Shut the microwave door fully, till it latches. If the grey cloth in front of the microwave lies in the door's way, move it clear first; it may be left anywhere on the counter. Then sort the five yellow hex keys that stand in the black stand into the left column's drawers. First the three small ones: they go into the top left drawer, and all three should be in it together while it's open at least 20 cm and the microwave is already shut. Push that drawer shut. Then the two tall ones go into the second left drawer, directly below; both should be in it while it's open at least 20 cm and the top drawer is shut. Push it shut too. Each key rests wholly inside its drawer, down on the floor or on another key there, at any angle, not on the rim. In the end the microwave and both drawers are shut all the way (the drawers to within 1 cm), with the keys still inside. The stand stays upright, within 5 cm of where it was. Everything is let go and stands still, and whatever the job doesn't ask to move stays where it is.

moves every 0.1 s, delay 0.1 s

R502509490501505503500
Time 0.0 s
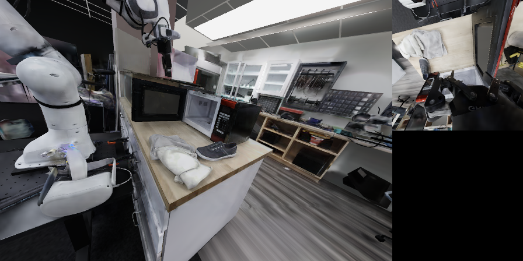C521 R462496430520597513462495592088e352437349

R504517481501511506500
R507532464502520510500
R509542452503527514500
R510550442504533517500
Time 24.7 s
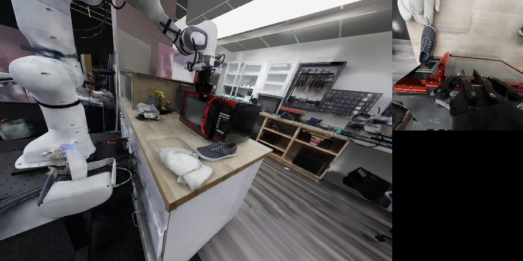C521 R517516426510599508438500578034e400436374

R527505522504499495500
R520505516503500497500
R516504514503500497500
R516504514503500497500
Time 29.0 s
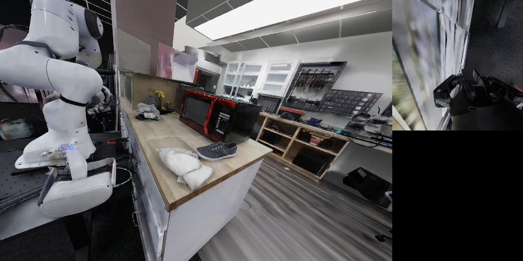C521 R328610483520592533431537438034e348455414

R484498513525485484500
R483497517529483483500
R484498528533479483522
R485500536536477483522
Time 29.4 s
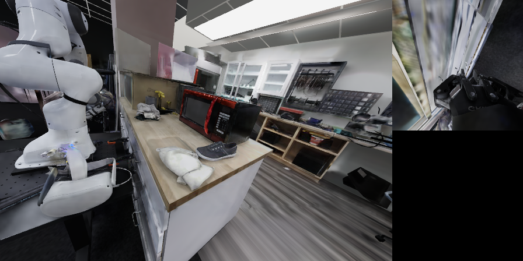C521 R324606489528573562452567443037e335458408

R489504549538474486518
R492508558538473488510
R497513566535472491500
R501516571533472493500
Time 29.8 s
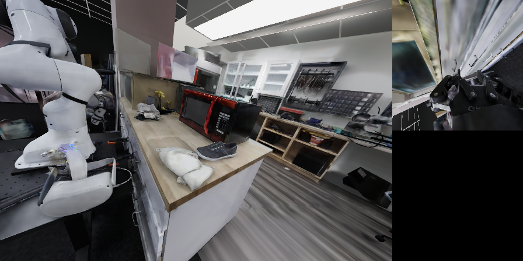C521 R320602506516535592478592469056e324469408

R503519562526477495500
R504521551519481497500
R502522530509488499500
R501520514503493500500
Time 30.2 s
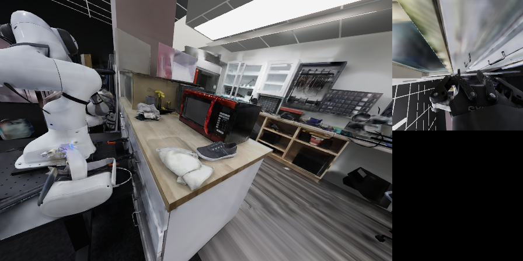C521 R321603524496508600487599492056e318484414

R501516504499497501500
R502513499497498501500
R504511497496499501500
R506512496496499501500
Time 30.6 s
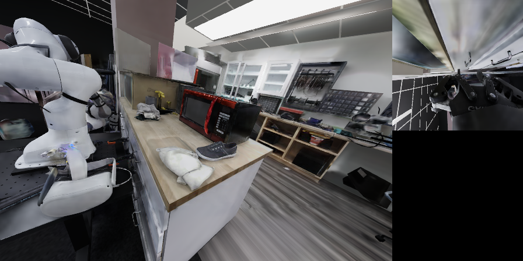C521 R320604526494506600487599494056e317489416

R507512496496500501500
R507510496496500500500
R505506497497501500500
R502502498
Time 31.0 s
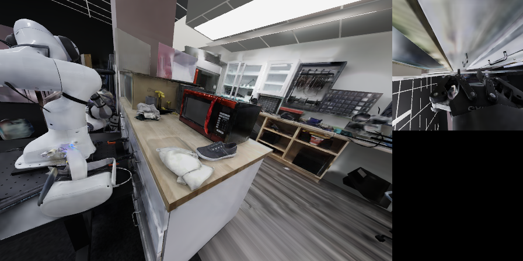C521 R321607525493508599487599491056e317490416

hold
R500498499
R499497499
R499497500
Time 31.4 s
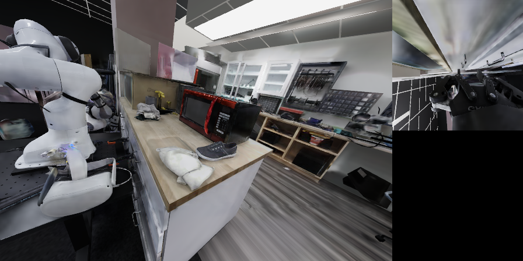C521 R321607525494509599487599490056e317490416

R499497500
R499497500
R500497499
R500498499
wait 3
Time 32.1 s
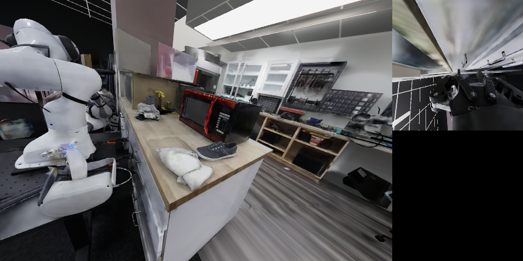C521 R321607525494509599487599490056e317490416

hold
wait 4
R502500512
R504501525
R506502536
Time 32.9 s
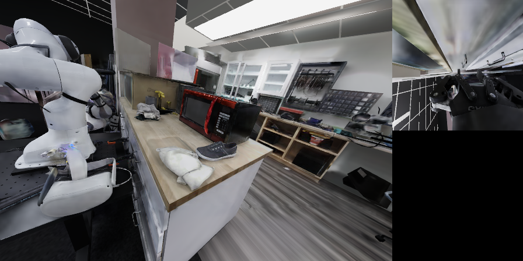C521 R322606525494509599486599490056e318490416

R506505545
R505509546
R503513545
R501515533500497498500
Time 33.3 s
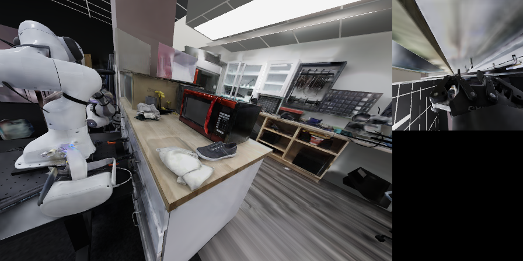C521 R324604536496509600485598491056e320491419

R499515522500497498500e500523509
R498515513500497498460e497520504
R496514509500497498460
R495512507500497499460
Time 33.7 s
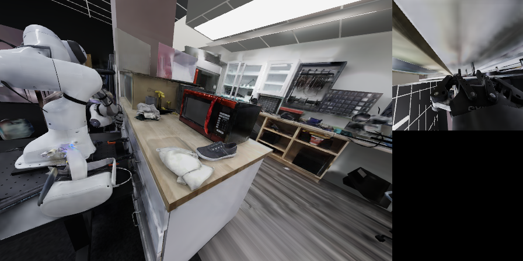C521 R324606539496509600486599490043e321493422

R495510507500497499460
R496509506500497499466
R497506504500498500475
R499503502500499500484
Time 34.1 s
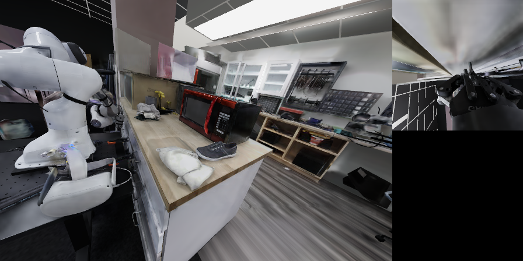C521 R323608541494509599488599490010e321495422

R500498500500499501490
R500498500500500501490
R500498500500500501490
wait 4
R488499492
R477499483
R459499471
R442499458
R427499447
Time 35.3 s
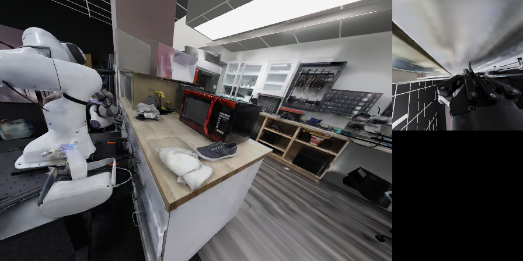C521 R321608538496509600487599491010e318495419

R417499440
R412499437499497500490
R413499437499496500490e487483476
R417500440499496500490e490486480
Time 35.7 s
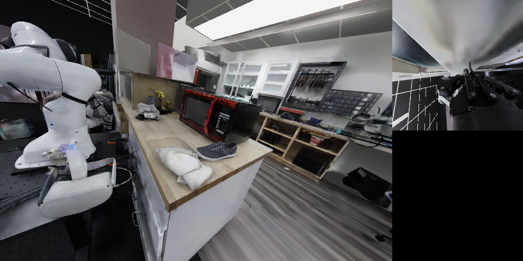C521 R302608525496508600487599492010e313494412

R424500445499497500490
R439500455
R452500464
R471500478
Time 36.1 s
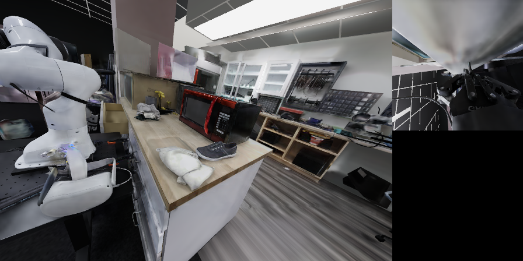C521 R282608510492508599486599491010e310492407

R486500489
R497500497
R502500501499503498490
R503500501499503498490
